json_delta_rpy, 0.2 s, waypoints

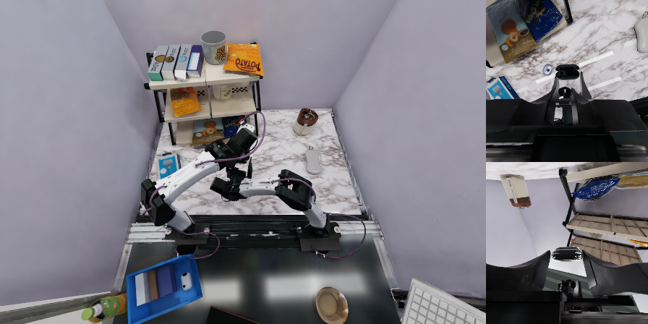R 304 45 162, 95 -25 -20, 25 97 -1, 69. L 283 55 245, 69 -17 -71, -31 -95 -7, 27. Camera -166 47 964, 49 0 -87, -1 -100 0

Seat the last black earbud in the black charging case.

{"right": {"position": {"x": 0.0, "y": 0.0, "z": -0.1}, "rotation": {"roll": 0.0, "pitch": -0.1, "yaw": -0.1}, "grip": 0.26}, "left": {"position": {"x": 22.6, "y": -29.5, "z": -1.8}, "rotation": {"roll": -4.2, "pitch": -6.4, "yaw": 2.1}, "grip": 0.21}}
